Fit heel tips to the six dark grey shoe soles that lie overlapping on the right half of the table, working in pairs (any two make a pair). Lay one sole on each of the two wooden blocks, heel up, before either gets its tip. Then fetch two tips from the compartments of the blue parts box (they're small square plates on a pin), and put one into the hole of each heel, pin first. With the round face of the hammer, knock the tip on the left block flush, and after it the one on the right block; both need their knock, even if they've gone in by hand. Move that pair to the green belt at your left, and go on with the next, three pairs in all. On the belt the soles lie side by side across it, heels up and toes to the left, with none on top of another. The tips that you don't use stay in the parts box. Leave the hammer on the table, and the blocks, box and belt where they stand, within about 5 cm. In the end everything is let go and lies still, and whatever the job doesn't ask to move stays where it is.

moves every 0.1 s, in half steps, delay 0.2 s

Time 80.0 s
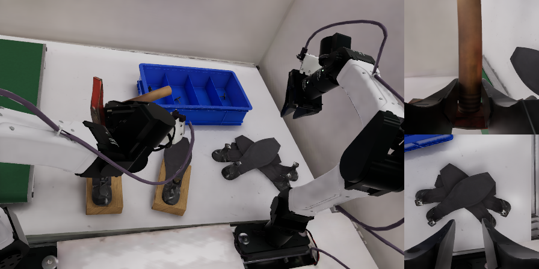C545 R604634414495588548600501508035 L493632380493528596523594474027

L508428453528500511490
L507430448528500513490
L504436462523496506490
L497438470520492501490
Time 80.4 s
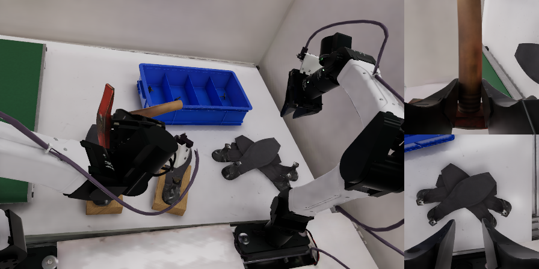C545 R604633414495587549600501509035 L498630371502521598508597479027

L494442476518490501490
L495448472516492500490
L496452474516494500490
L493454478515492498490
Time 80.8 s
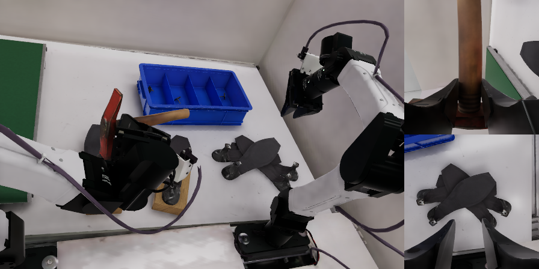C545 R604633414495587549600501509035 L501627367504517598500599483027

L493454480513492497490
L495454480514492495490
L495454480512492495490
L492458483512492495490
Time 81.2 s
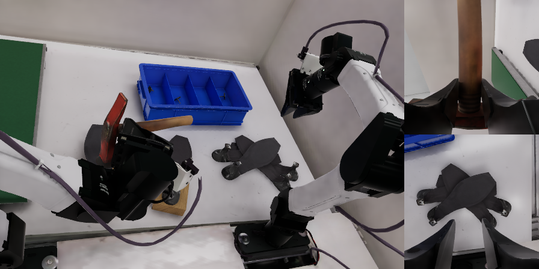C545 R604633414495587549600501509035 L502626364507515599495599485027

L488460489510490492490
L485462492510488492490
L486462497509488490490
L487464495509488490490
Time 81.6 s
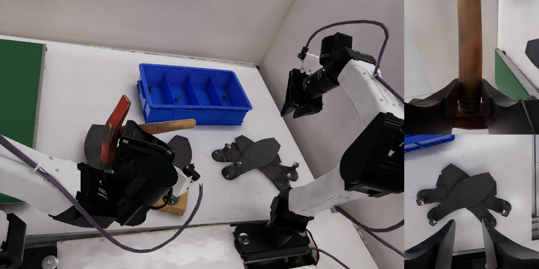C545 R604633414495587549600501509035 L502626362508513599492599487027

L489466495507490489490
L489466495507490489490
L490468498507490489490
L494472499506492491490
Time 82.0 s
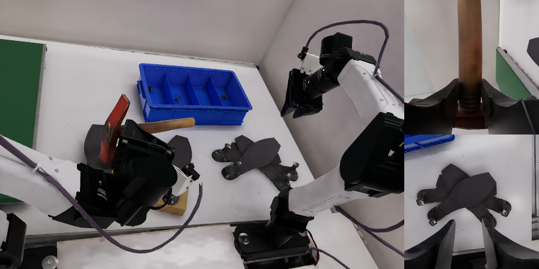C545 R604633414495587549600501509035 L502624362506512599494599489027

L498478500504494493490
L504484501
L506492501
L506498501
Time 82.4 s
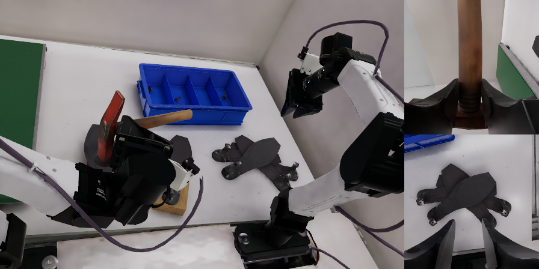C545 R604633414495587549600501509035 L500621361502509600498600491027

L504506501
L504506501
L504506501
L504506501
L504506501
L504506501
L504506501
L504506501
L504506501
L498504500502502492490
L490502498504502483490
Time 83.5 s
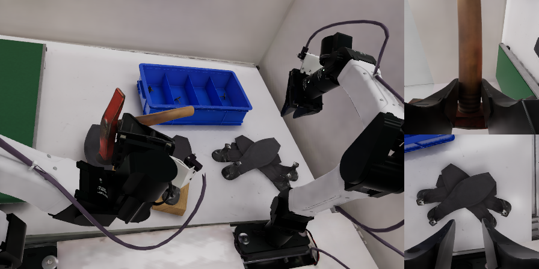C545 R604633414495587549600501509035 L501620361503509600498600491027

L485500496507502473490
L479500495508502467490
L488524497504500483490
L502550500500500500490
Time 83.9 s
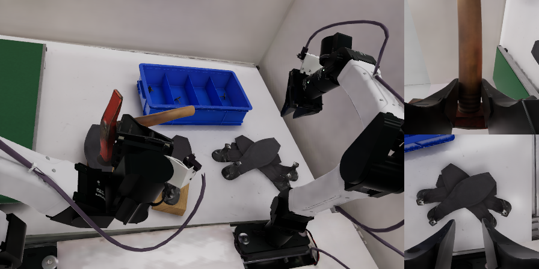C545 R604633414495587549600501509035 L499621361504507600507599493027

L514578503496500517490
L512572503496500517490
L510572502496500515490
L507572504497500514490
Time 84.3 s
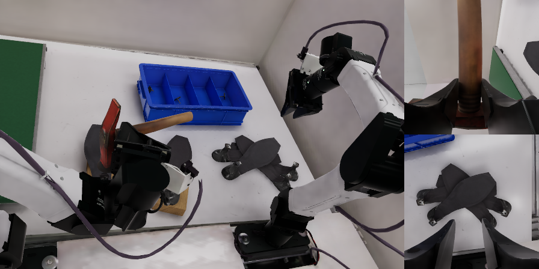C545 R604633414495587549600501509035 L502631362504510599497600491027

L511584505496500517490
L505572503496500515490
L494536500500498502490
L484512498500498494490
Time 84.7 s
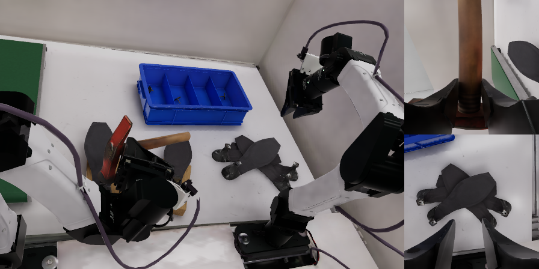C545 R604633414495587549600501509035 L506640362503511599487599489027

L470464496502500476490
L458418493506500460490
L472386495508500453490
L494380499509496455490
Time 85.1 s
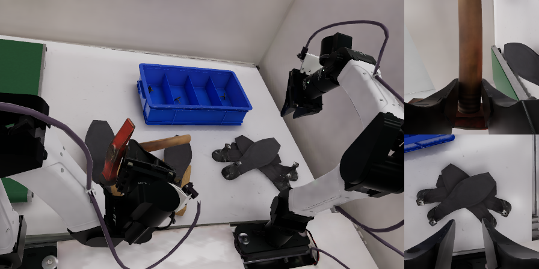C545 R604633414495587549600501509035 L504636362505510599494599490027

L539428510504494478490
L568468515499494496490
L580500516499494506490
L561510512499494506490
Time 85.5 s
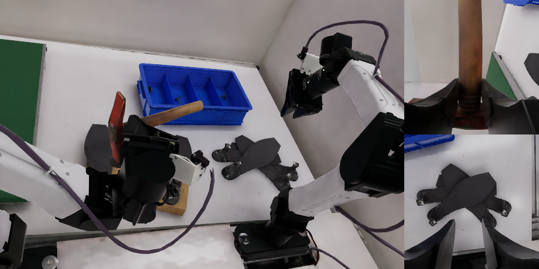C545 R604633414495587549600501509035 L508619363504505600515599494027

L559504511500492502490
L561492512499492496490
L573486513499490496490
L560492509500492498490
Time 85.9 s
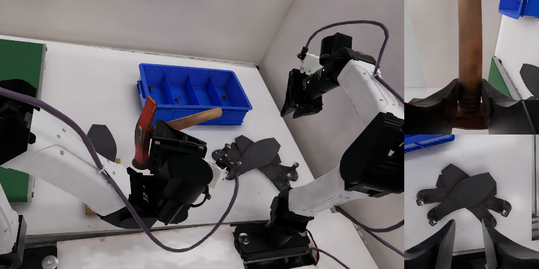C545 R604633414495587549600501509035 L520622365503507600509599493027

L548498506500492500490
L534500505500492502490
L532496504500492500490
L528492503500492498490
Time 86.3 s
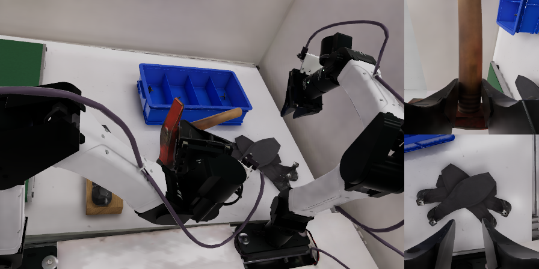C545 R604633414495587549600501509035 L531622367502508600508599492027

L518494501500492498490
L513494499502492500490
L509494498502492500490
L507492498502490499490
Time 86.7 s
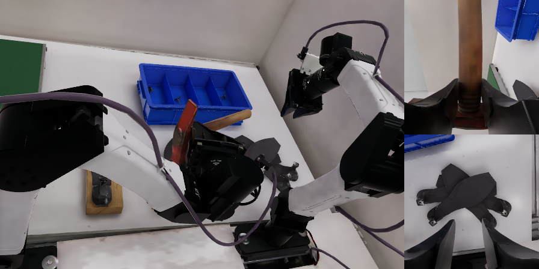C545 R604633414495587549600501509035 L537622369502508600508599492027

L509490498502490499490
L506488500502492499490
L502490499500492498490
L495490497500492498490
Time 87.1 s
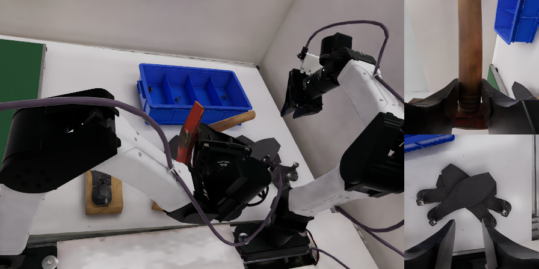C545 R604633414495587549600501509035 L540623369501508600508599492027

L493490496502492499490
L489492495502492499490
L489492495502492499490
L487492495502492499490
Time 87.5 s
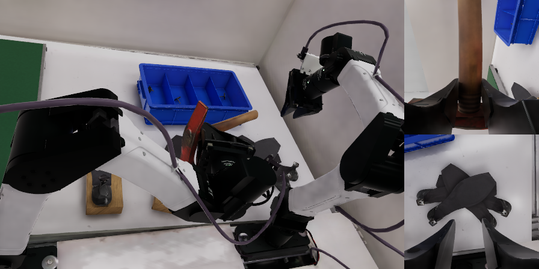C545 R604633414495587549600501509035 L541623369501509600507599491027

L487490495502492499490
L489490495502494499490
L493492496
L494492499
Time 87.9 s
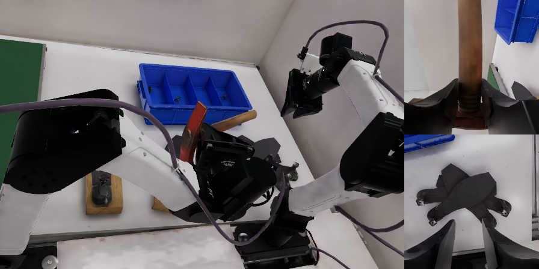C545 R604633414495587549600501509035 L540622369498508600507599492027

L496494499
L498494500
L500494500
L500494500
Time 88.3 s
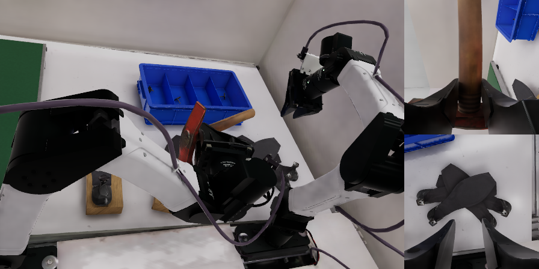C545 R604633414495587549600501509035 L539622369497508600508599493027

L500496500
L500496500
hold
hold
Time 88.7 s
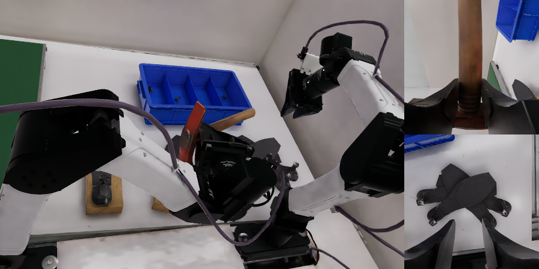C545 R604633414495587549600501509035 L539622369497508600508599493027

hold
L503526505499500504490
L508556508498500510490
L512586511496500517490
L512592511495500519490
L510608511494500525490
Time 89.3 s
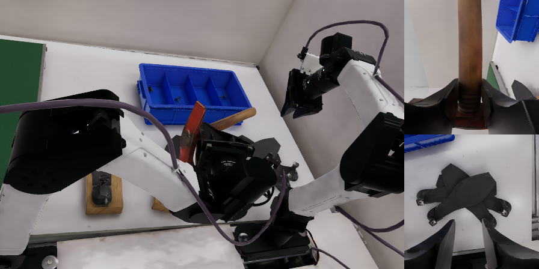C545 R604633414495587549600501509035 L540623369497507600509599493027

L508612510494500525490
L510618511494500525490
L505602512495500521490
L498566510496500515490
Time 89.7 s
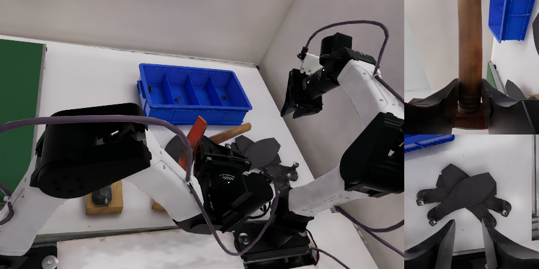C545 R604633414495587549600501509035 L543636369497509600499600491027

L492536508496500507490
L484492506499500498490
L478452505501500490490
L472410503503500480490
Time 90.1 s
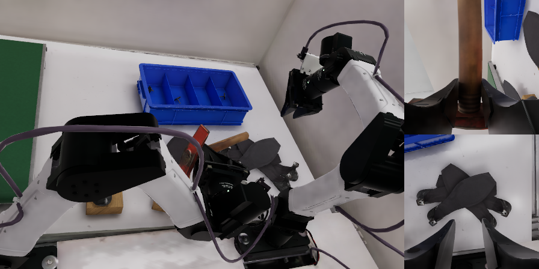C545 R604633414495587549600501509035 L544638369497509600496600491027

L468376502505500474490
L474406504503500480490
L484454506500500494490
L496498507497500505490
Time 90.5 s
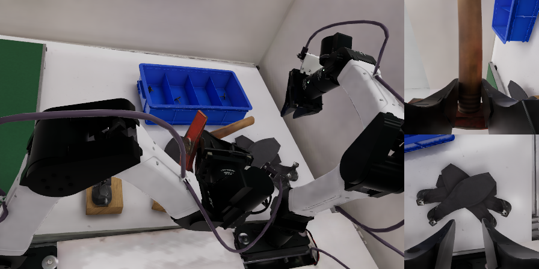C545 R604633414495587549600501509035 L540620369498506600512599494027

L502518509497502512490
L502518509496502507490
L502516509
L504516507
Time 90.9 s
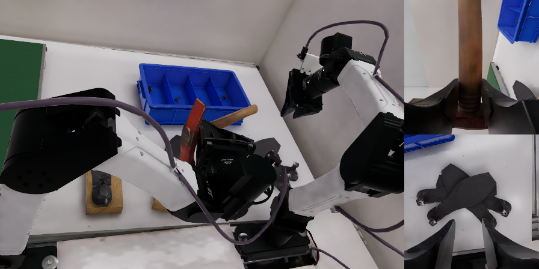C545 R604633414495587549600501509035 L539620368498507600510599494027

L504512507
L504510507
L503508505
L503506503
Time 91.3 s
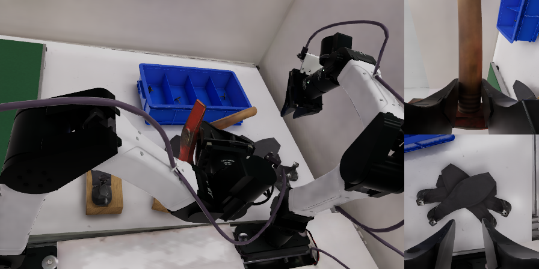C545 R604633414495587549600501509035 L539621369498507600509599493027

L504504501
L502504500
hold
hold
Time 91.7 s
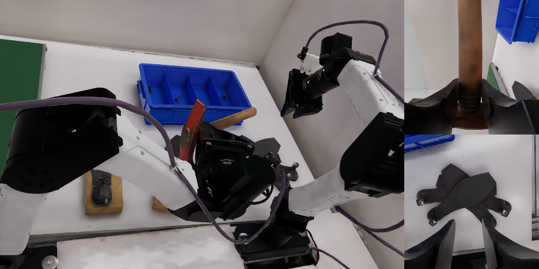C545 R604633414495587549600501509035 L540622369499508600508599492027

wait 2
L475500518498492491490
L450502535496486483490
L430502548494482476490
L416498553493480469490
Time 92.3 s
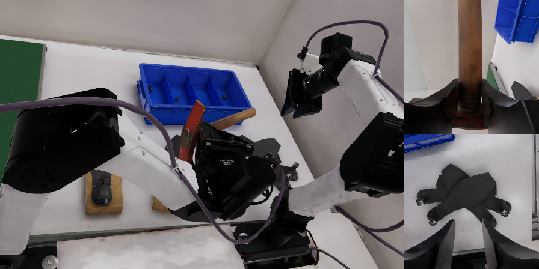C545 R604633414495587549600501509035 L537624373495509599511599491027

L411490548492482465490
L413490542493482463490
L413498542492484465490
L415504542492482467490
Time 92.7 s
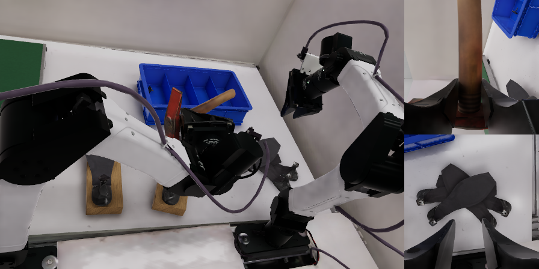C545 R604633414495587549600501509035 L525623382486514598527596490027

L417508541491484469490
L415506540491482469490
L416502538494482466490
L418498539494482466490
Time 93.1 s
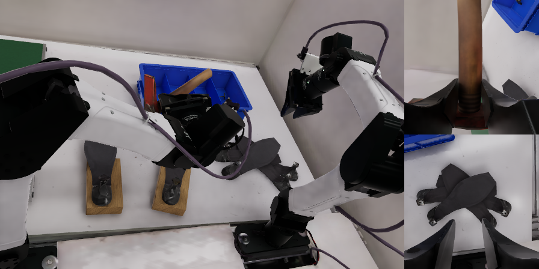C545 R604633414495587549600501509035 L514625390480521596539591488027

L420496539495482464490
L421494542495482462490
L428490539497482462490
L431486542500480459490
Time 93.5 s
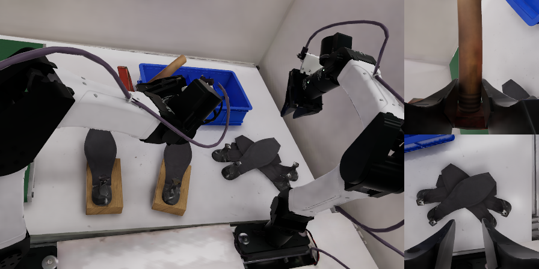C545 R604633414495587549600501509035 L499629399472531591553584487027

L435484543501480455490
L447482536504482460490
L447490538503480457490
L448500540501478455490
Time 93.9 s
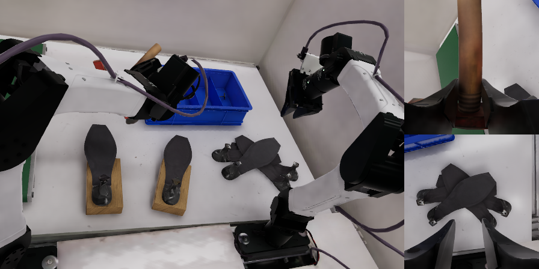C545 R604633414495587549600501509035 L488631406468540586567574491027

L465498532502482461490
L461512538501478463490
L465530541497476464490
L475530535498482468490
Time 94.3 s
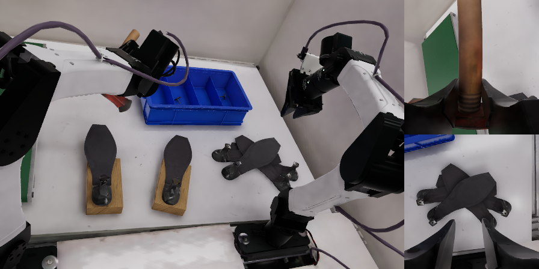C545 R604633414495587549600501509035 L479633411465548581579562498027

L470538538497478464490
L468540537497474462490
L481524532500478467490
L485534535501476463490
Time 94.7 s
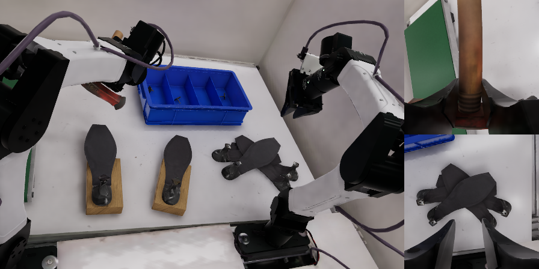C545 R604633414495587549600501509035 L473640416464557574585552502027

L486546531500474461490
L485560535499470454490
L481572541498468452490
L491550527501476463490
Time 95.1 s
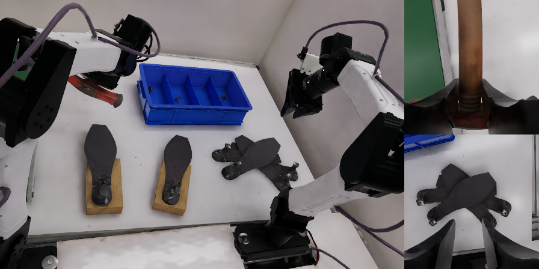C545 R604633414495587549600501509035 L468650421465567566592536513027

L497548528502476461490
L500546531505476458490
L504532532507480463490
L498542532507476458490
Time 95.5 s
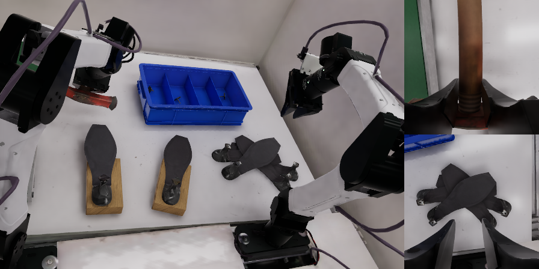C545 R604633414495587549600501509035 L465659423468574559595524521027

L497542534507476458490
L504530534509480463490
L508528533511486472490
L513522528513492481490
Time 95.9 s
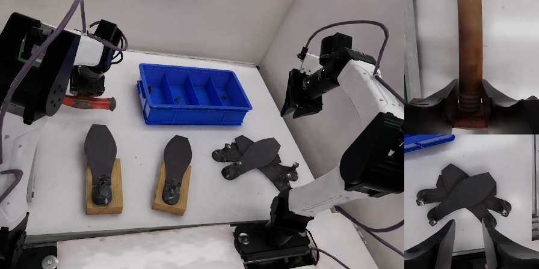C545 R604633414495587549600501509035 L462670425474581552594510532027

L517520529514496485490
L514520524513496489490
L512522518511496490490
L509522513510496492490
